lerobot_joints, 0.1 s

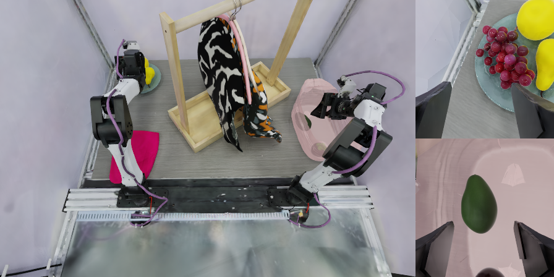R joints -39 91 67 -39 -41 -31, 330 -443 128, 67 29 -68, 15 -95 -27, 70. L joints 2 113 81 7 -27 9, 547 405 158, 79 48 -37, 37 -87 -33, 68. Camera -193 33 902, 46 1 -89, 0 -100 -1
{"right_j1.pos": -39.4, "right_j2.pos": 91.1, "right_j3.pos": 67.3, "right_j4.pos": -39.4, "right_j5.pos": -40.8, "right_j6.pos": -30.8, "right_grip.pos": 81, "left_j1.pos": 1.9, "left_j2.pos": 112.5, "left_j3.pos": 81.4, "left_j4.pos": 6.5, "left_j5.pos": -27.0, "left_j6.pos": 8.9, "left_grip.pos": 79}

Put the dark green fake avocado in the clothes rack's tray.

{"right_j1.pos": -39.5, "right_j2.pos": 91.3, "right_j3.pos": 67.5, "right_j4.pos": -40.4, "right_j5.pos": -40.9, "right_j6.pos": -30.9, "right_grip.pos": 81, "left_j1.pos": 1.9, "left_j2.pos": 112.5, "left_j3.pos": 81.4, "left_j4.pos": 6.5, "left_j5.pos": -27.0, "left_j6.pos": 8.9, "left_grip.pos": 79}
